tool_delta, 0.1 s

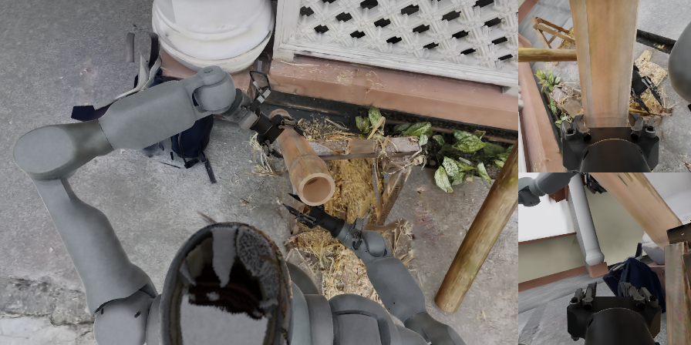R 111 1051 334, -87 -8 49, 46 23 86, 45. L 110 834 420, 69 71 -12, -64 52 -57, 76. Camera 1428, 1 92 38, 100 -1 0

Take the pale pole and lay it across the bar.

R466496502500492504499 L489491520499492514460
